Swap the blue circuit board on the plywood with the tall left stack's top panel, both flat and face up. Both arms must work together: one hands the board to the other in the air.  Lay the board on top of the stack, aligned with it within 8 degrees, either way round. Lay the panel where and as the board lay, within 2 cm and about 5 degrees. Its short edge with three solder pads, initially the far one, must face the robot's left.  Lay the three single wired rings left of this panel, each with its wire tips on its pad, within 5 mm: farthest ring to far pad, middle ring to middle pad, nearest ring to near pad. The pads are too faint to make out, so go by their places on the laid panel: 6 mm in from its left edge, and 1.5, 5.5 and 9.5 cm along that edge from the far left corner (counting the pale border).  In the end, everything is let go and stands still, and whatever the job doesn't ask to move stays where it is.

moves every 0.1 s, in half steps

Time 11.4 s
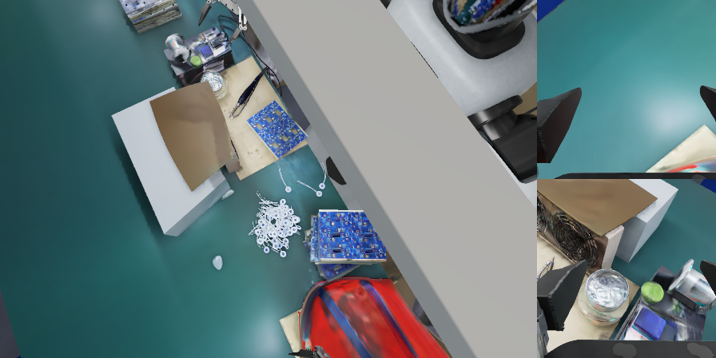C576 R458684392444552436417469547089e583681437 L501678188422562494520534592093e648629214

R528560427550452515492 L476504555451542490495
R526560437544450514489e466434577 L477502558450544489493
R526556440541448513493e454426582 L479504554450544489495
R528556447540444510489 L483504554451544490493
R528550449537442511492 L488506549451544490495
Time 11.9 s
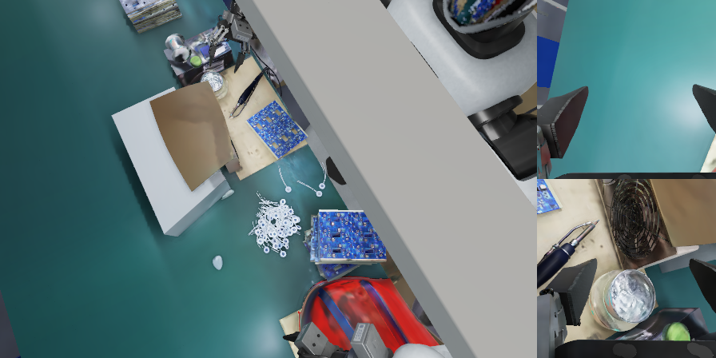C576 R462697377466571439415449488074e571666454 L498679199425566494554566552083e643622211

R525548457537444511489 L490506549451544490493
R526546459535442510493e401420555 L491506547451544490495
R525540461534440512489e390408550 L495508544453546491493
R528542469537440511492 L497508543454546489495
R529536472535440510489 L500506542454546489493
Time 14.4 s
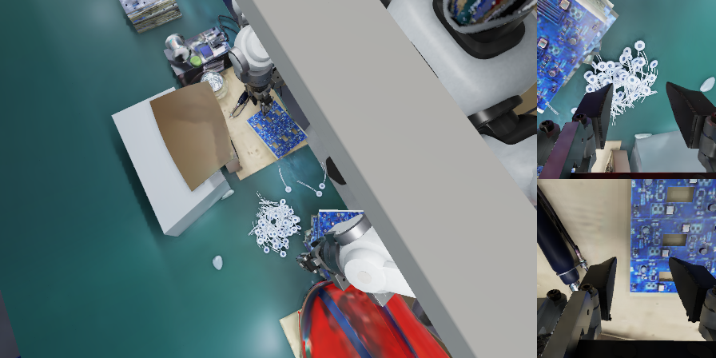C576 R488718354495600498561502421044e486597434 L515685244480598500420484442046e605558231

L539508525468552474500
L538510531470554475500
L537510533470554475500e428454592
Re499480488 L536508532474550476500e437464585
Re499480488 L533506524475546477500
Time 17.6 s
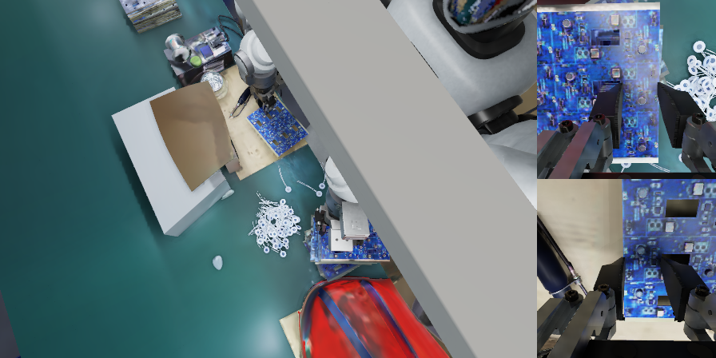C576 R491721355495600499560502420030e485595432 L529692255500596471400501502030e581546252

R497464496 L497466501
R497478496e510480502 L496480500
R497490496e504486497 L493492501
hold
hold
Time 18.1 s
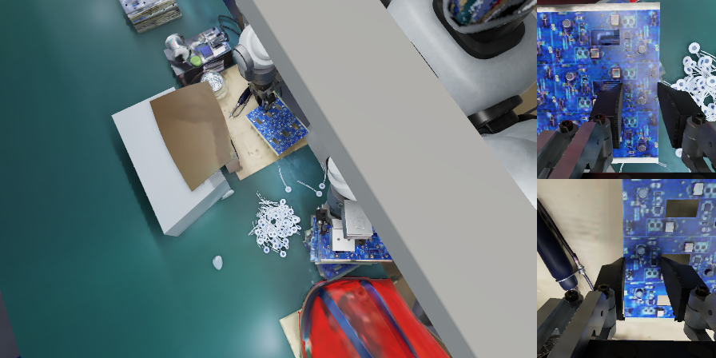C576 R491717355495600498560502420030e488593434 L529689255500596471400500502030e585545253

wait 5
R497476505 L491490529509492504490
R496454509 L480482557518484509490
R483434521 L463476582524476516490
R476422537 L452476601526470519490
R462432553 L452492597525468518490e488494516
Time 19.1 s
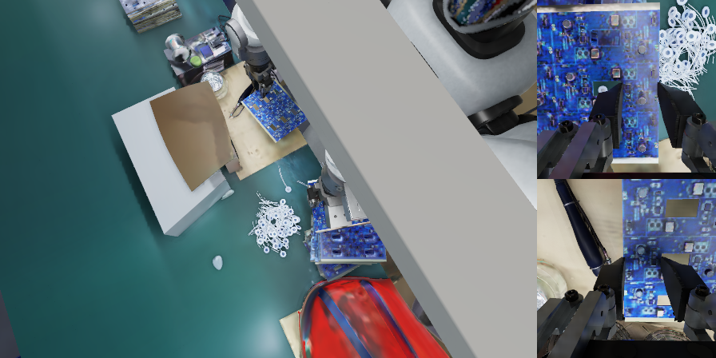C576 R488703362496600499561502421030e499590444 L521684275493599490402491480030e586547249

R457446564 L453508584525466518490e475490530
R458468566e592272422 L461524563522462515490
R451474594505504503490e594292409 L466536557522458510490
R456484588504506502490e573378439 L480544546521454503490e443512508
R468492562504506502490e540448472 L488548534518452500490e444512515
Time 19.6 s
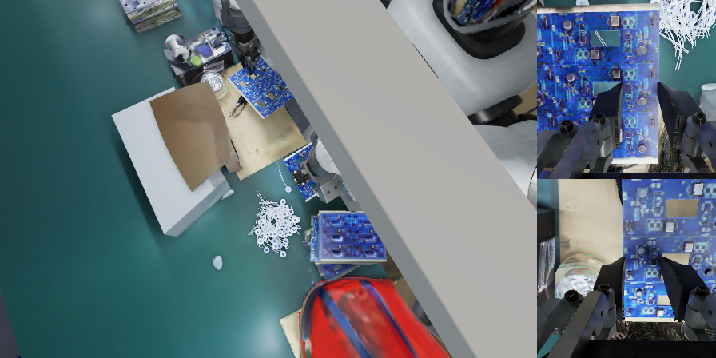C576 R479697376495600498561501421030e517561436 L513692290483598506420490441030e576548252

R488498525 L491550518514448493490
R494500508 L499554517514446489490
Re502466459 L498554519510444487490
Re502456445 L501554521510446483490e434548475
R499500506 L501552527509446480490e433560464
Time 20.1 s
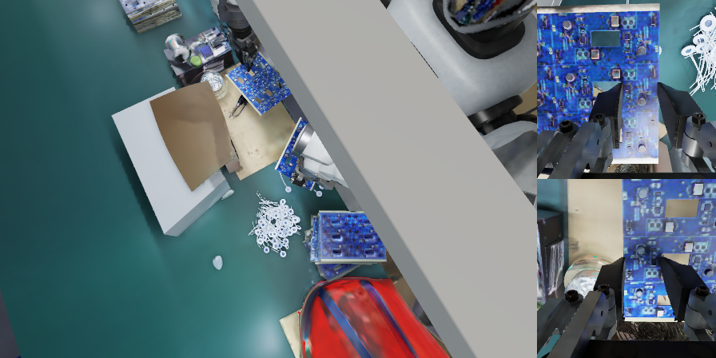C576 R478696378495600498561502421030e518554429 L515706295491599510460505408030e559556252

L506550538511444477490
Re502464445 L502548552509444476490
Re501452428 L498546555508442473490e432564494
R498500508 L492540563504442473490e434576486
L489534574504440473490
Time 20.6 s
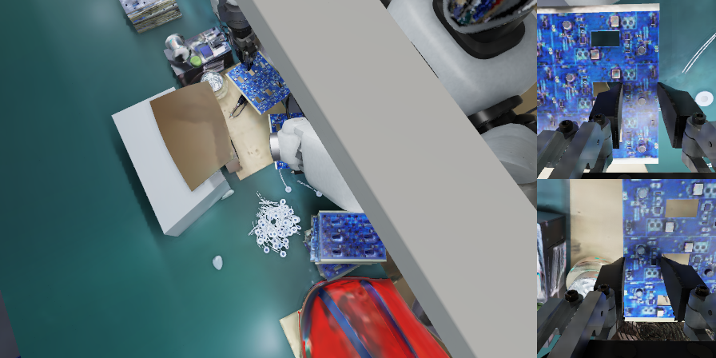C576 R478696379495600499561502420030e519550423 L519717307507599516512515402030e544570252

Re501464432 L484528581499440473490
Re502458417 L481526577494440471490e438618473
R499500506 L484518572494452475490e448626464
L486512562496462480490
Re501476438 L491518533498480490490
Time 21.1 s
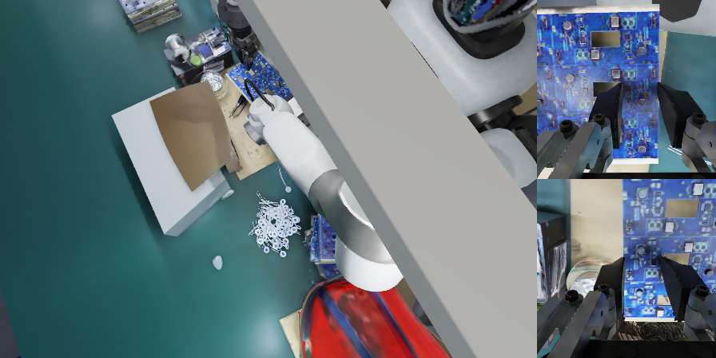C576 R478696378495600498561501420030e519546415 L518723328521596518560502420030e529595250

Re501472428 L497530512e488570479
L503528499e496568471
L505522504
Re501484452 L501514503
Re501482443 L500512500e503548479
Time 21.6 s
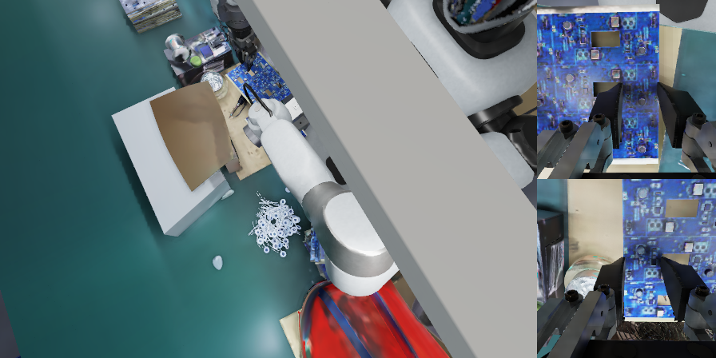C576 R478696378495600498561501421030e519543406 L518728328522596518561501420030e528606247

L503508499501500498516e503544479
L505502504502498496516
L501500503500500500513
hold
hold
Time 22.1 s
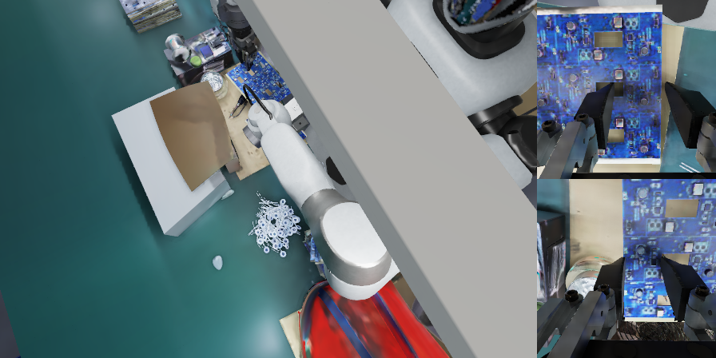C576 R478696379495600498561502421030e519542402 L518729328522596518561501421044e528611244

hold
hold
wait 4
L500488500
L500478500
L499452497e515504474
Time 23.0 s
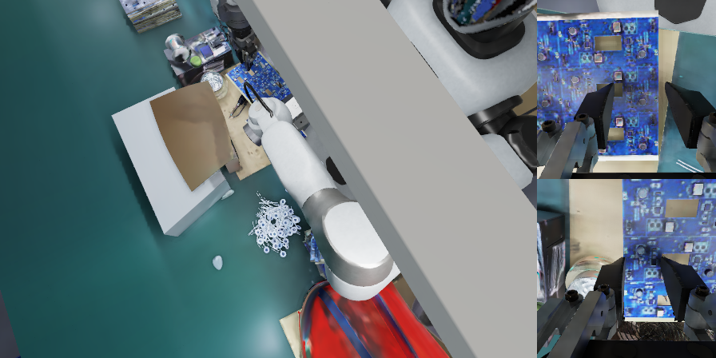C576 R478696379495600498561502421030e520541401 L519725328522596517560500420044e529609243

Re500494476 L500434491501500498500e522502464
R512488475e514486465 L502410486
R524474454 L504392478503502499500
R539468419 L505386462504502500500
R543468401500500500490 L509392453503502499500
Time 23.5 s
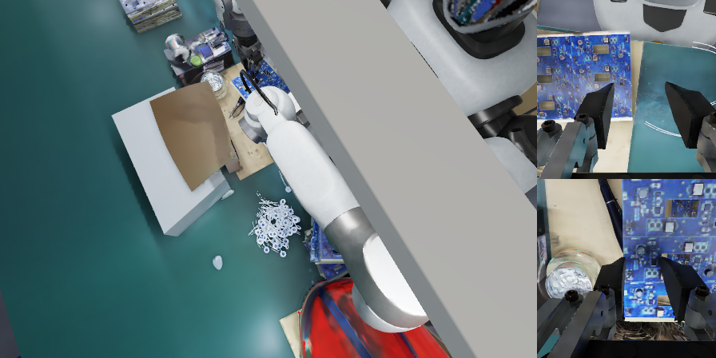C576 R483691367495600498558501419030e525538392 L521701321525595519560500420044e539601233

R547474392e520490472 L512402437503502499500
R545480391e503498488 L516410430
R547486383497496501490 L518432424503502499500e579434464
R543492385 L518448429e574432475
R536496400502498501490e477508465 L512470437
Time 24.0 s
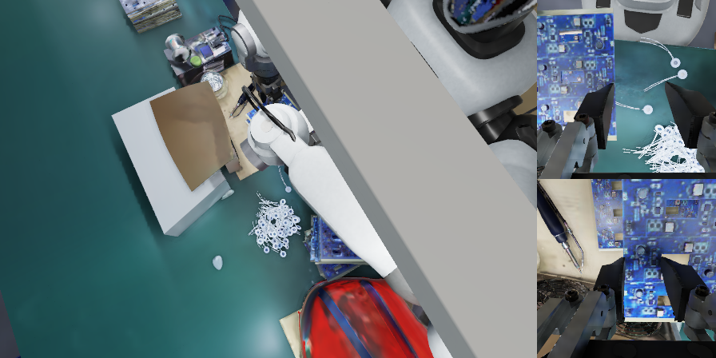C576 R494687340495600499557502418030e528536380 L525682303526594520558501419044e556587223

R531498411e456514490 L511482454
R528498422 L508492479e522464506
R518500444 L503498495e510454520
R507500472e475510506
R501500489e473510520
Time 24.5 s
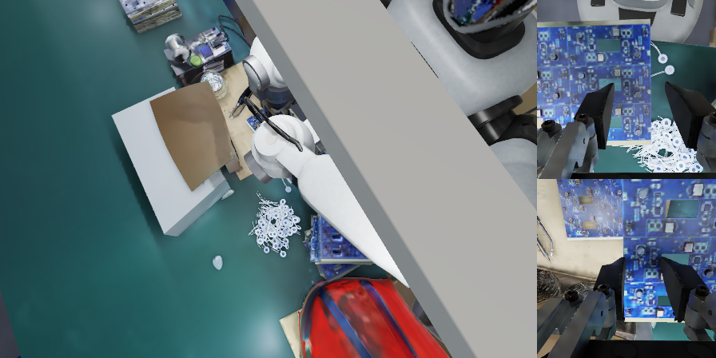C576 R499687327495600500558503419030e522538377 L526681299526594520558501419044e562581223

R503502493
R502502496
hold
hold
hold
hold
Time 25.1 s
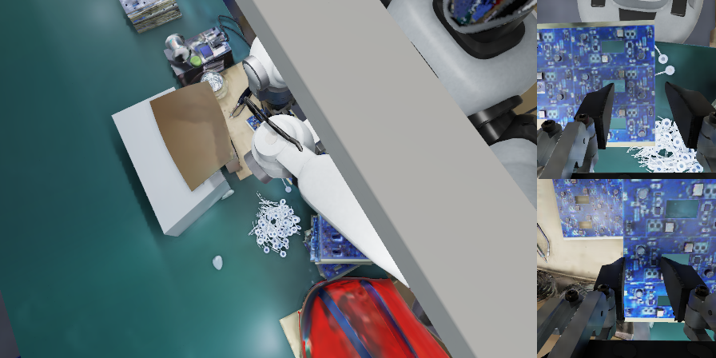C576 R499687326495600499558502419030e520539379 L526681299526594520558501419044e561581223

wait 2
L501522498501500498500
L501544498
L504542497e488496512
L504528500e492484516
L502516496
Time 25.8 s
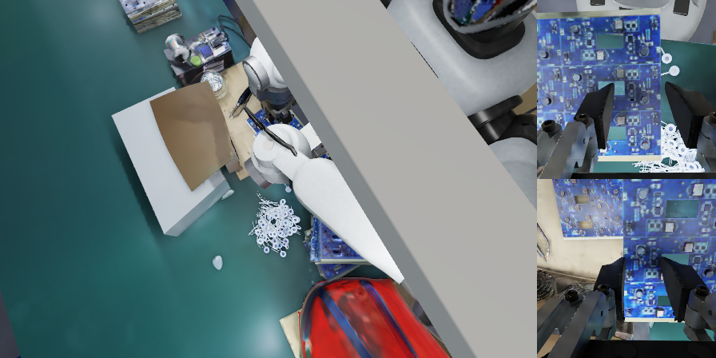C576 R499687326495600499558502419030e520539378 L526689299527594521558501419044e559581225

L502514496
L500508500498498499460
L502504501498498499460e499492506
L500500500500500500469
L498500499500500500471
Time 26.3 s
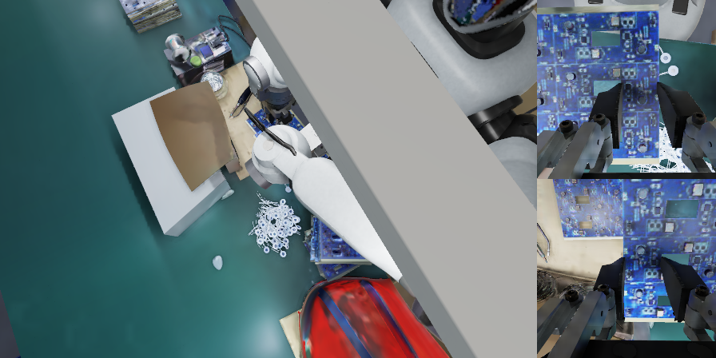C576 R499687326495600499558502419030e520539378 L526690298527594520559500419030e559581226

L500500500500500500471
L500500500500500500471
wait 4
R500500500498502499515
R500500500498502499515
R500500500500500500512
R498500504501500503505
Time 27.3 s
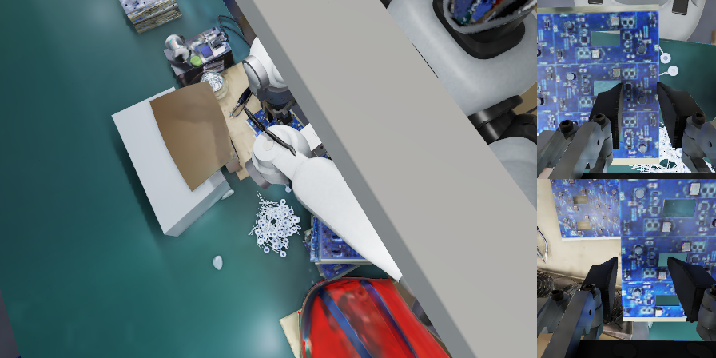C576 R499687326495600498558501418042e520539379 L526690298527594520559500419030e559581226

hold
hold
hold
R500488500
R500478500
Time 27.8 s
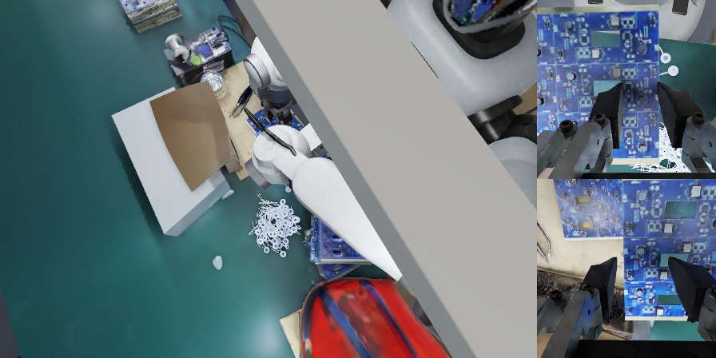C576 R499686327495600499558502418043e521539381 L526690298527594520559500419030e560580225

R499468497e480508557
R497460496e470514572
R490464515490498498509 L521494479500488500490e538480489
R474470541482498500509 L541488460500476500490e575474472
R461480577474502499521e489572710 L567486432500464500490
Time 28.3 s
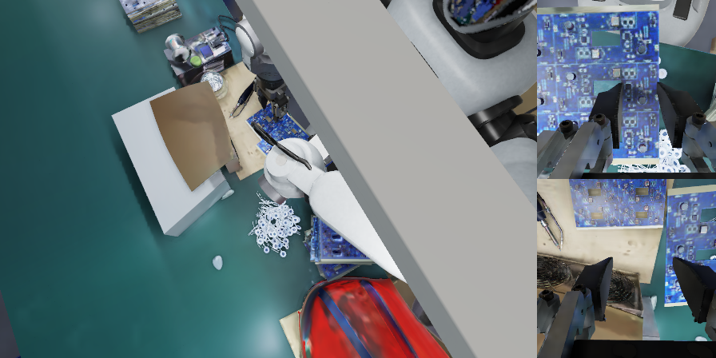C576 R494677333494599490559496420053e520543405 L532688293524594524569501427030e571579222

R454486598470500497517e501624755 L585488423501456498490
R454494602467500495525 L593492420501454498490
R451498599466502497518 L594494423501456498490
R453502595472506498522e616484531 L591500424500456500490e692560474
R451504599477506498514e587504532 L589502425500454500490e699594491
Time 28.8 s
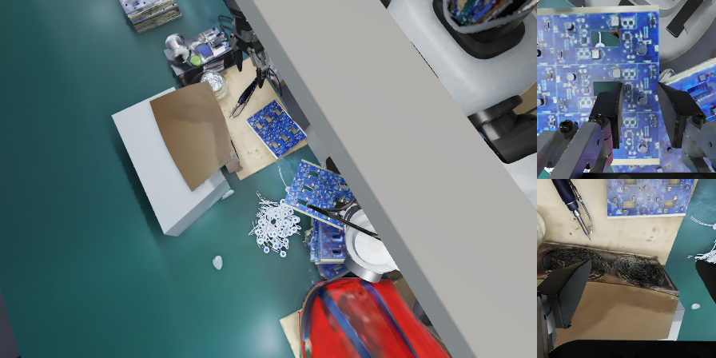C576 R482675356495593464562474426087e535557440 L554686273512594531593501463030e616588210

R462504575481506498513 L591506426501454498490
R472502549486504498508 L585510428502454501490
R485500522492502498500e511484485 L564518449504462502490
R492500507e503456457 L560528444499462502490e606382603
R501504507 L549538457502468501490e576390587
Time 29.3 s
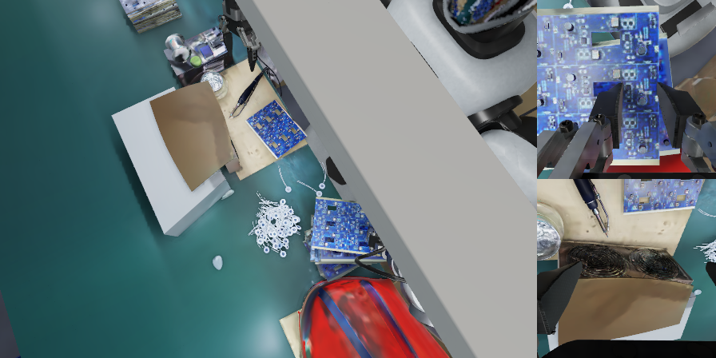C576 R477674365495590456560468427097e541557442 L569690260504594533599500489030e646600216

L535540472504474502490e549430561
Re498464457 L518532491502488501490e516474523
Re498452444 L506520501
R502504505 L503514504
L503512504
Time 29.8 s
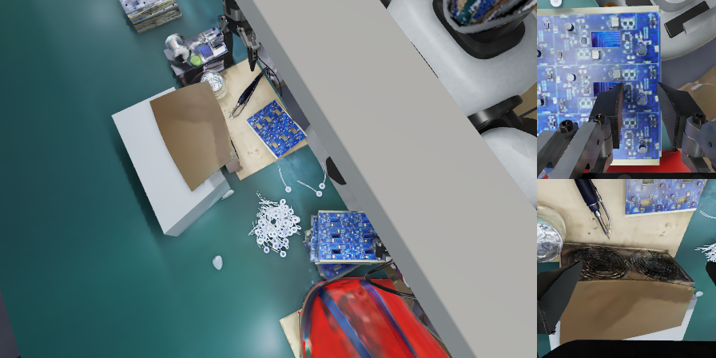C576 R477675365496590457560468427097e540552436 L572696258500594534600501497030e651592223

Re499468455 L501506503
Re500466453 Le496492500
R501502503 Le496490500
hold
hold
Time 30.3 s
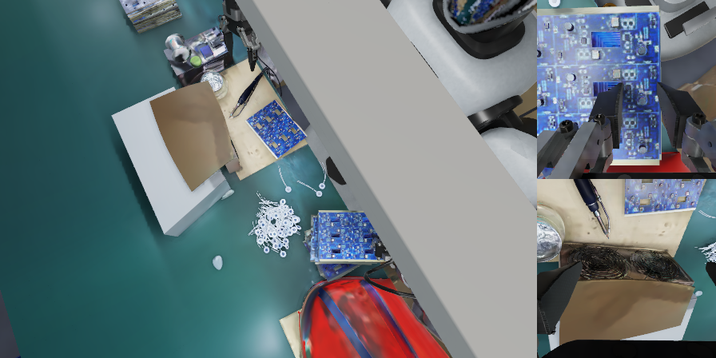C576 R477675365496590456560468427097e540549432 L572697258501594534600500497030e650591223

hold
hold
hold
hold
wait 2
L500500500500500500516
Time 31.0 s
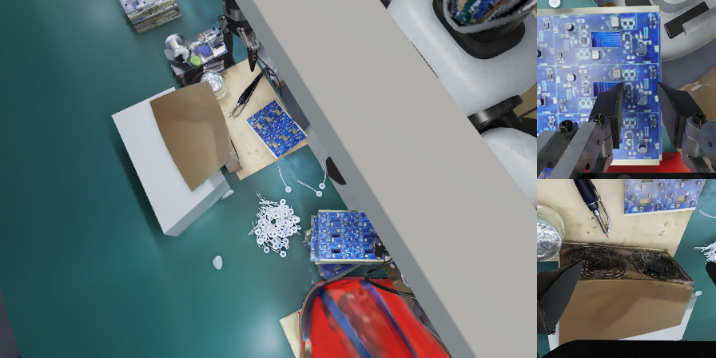C576 R477675365496590456560468427097e540548431 L572697258501594534600500497030e650591223

L500500500500500500516
L502500501500500500513
hold
hold
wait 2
L500490500
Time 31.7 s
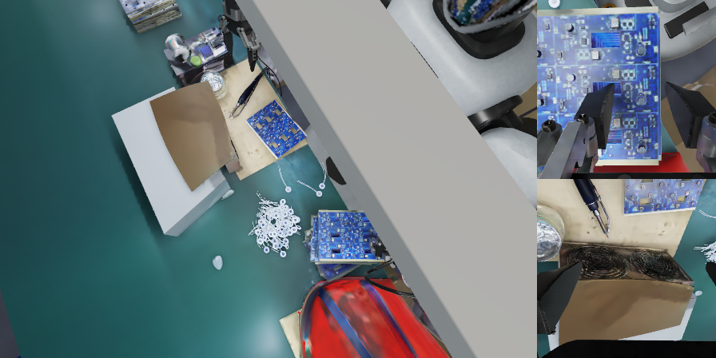C576 R477675365496590456560468427097e540548431 L572697259501594534600500497044e650591223

L500478500
L487462509497498501500
L477448520496494500500
L450458549494492499500e455496470
L429474575491490500500e406480451
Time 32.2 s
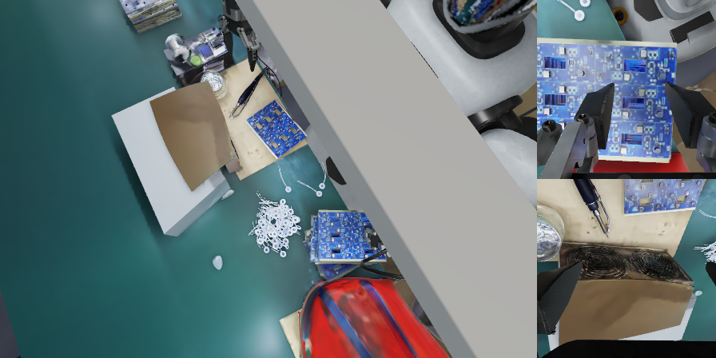C576 R477675365496590456560468427097e540548431 L564687266499595531600500504044e643588221

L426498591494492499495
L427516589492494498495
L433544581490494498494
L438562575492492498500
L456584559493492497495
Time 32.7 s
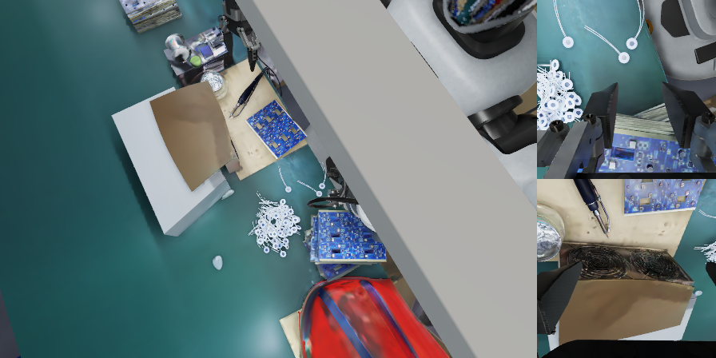C576 R477675365496590456560468427097e540548431 L545696287496597524599501514037e602573217

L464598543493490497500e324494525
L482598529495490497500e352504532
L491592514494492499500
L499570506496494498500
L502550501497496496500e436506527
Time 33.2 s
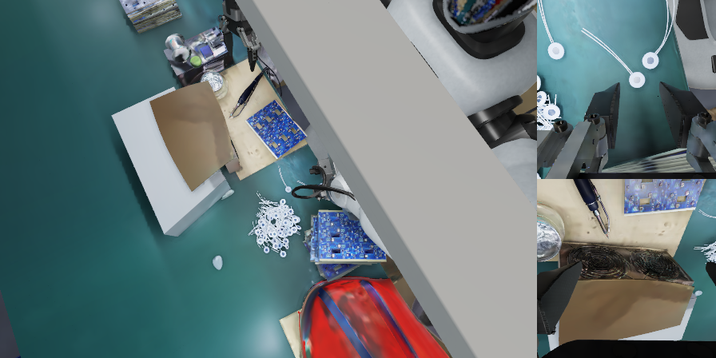C576 R477675365496590456560468427097e540548431 L540718293495598519598501521035e571576221

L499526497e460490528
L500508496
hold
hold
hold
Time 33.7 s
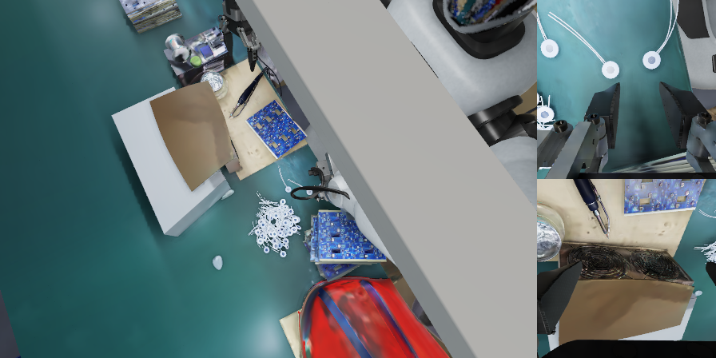C576 R477675365496590456560468427097e540548431 L540720293496598518598500521035e566575225

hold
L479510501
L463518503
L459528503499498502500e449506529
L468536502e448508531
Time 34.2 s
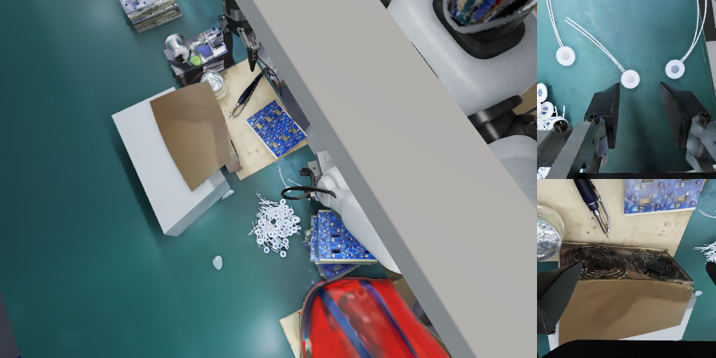C576 R477675365496590456560468427097e540548431 L534724294495598518598501522035e560577228

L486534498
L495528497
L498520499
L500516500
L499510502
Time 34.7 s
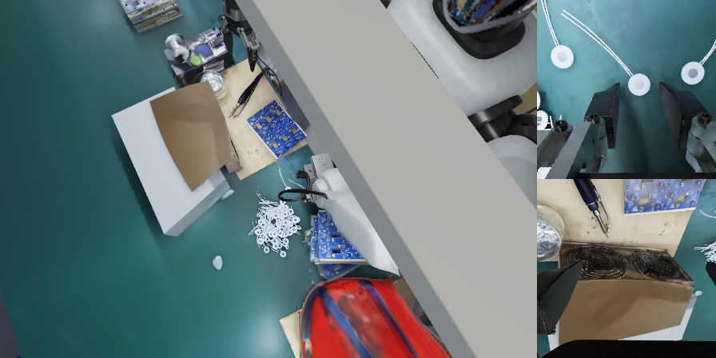C576 R477675365496590456560468427097e540548431 L533730293495598518597501522035e554581229

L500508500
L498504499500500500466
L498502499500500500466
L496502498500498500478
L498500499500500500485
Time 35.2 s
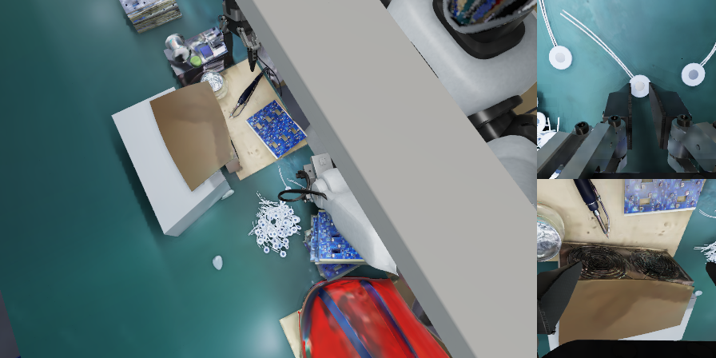C576 R477675365496590456560468427097e540548431 L533730294495598518597500523017e554581229

L498500499500500500485e495496506
L500500500500500500485
L500492500
L500484500
L500478500
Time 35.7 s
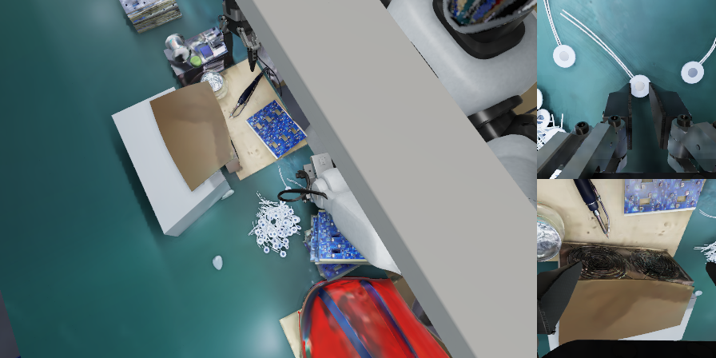C576 R477675365496590456560468427097e540548431 L533728293495598518597501523017e555579230

L502476501
L502486501
L501494503
hold
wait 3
L496494514502512501490
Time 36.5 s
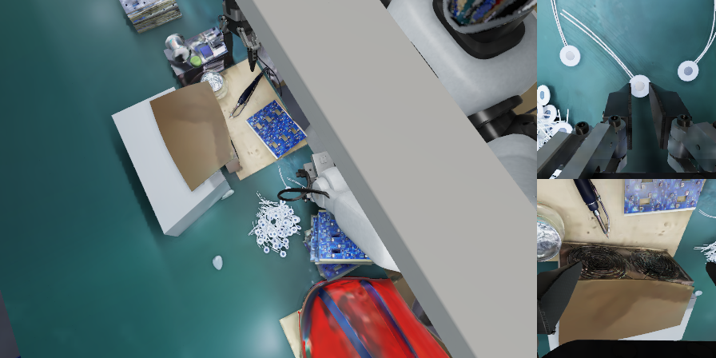C576 R477675365496590456560468427097e540548431 L533726294496598518598500521017e556577230

L492490527504526502490
L480490542506538505490
L473494552506546507490
L472500555506548507490e466524511
L473506556508548506490e467538500
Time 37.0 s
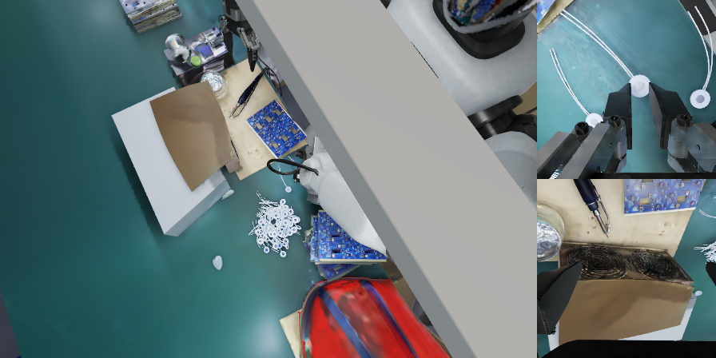C576 R477675365496590456560468427097e540548431 L530724303499597523599504486016e550577235

L479514543506538505490
L484520530505532504490
L493520514504516502514e486542482
L495520502e498548466
L499514502501498498496
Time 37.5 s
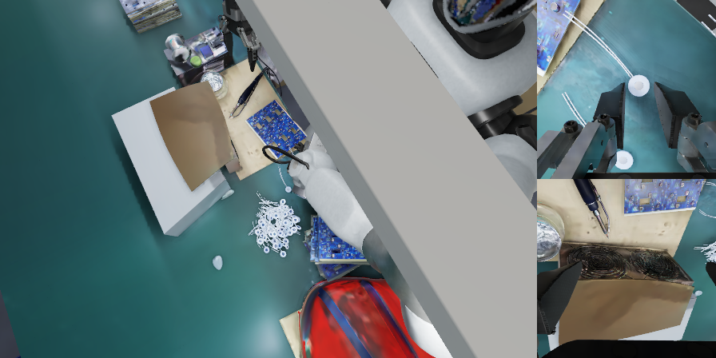C576 R477675365496590456560468427097e540548431 L527729308502596527593508465025e545587233

L499508502500500500489
L498504499499500502491e502518486
Le504516486
hold
hold
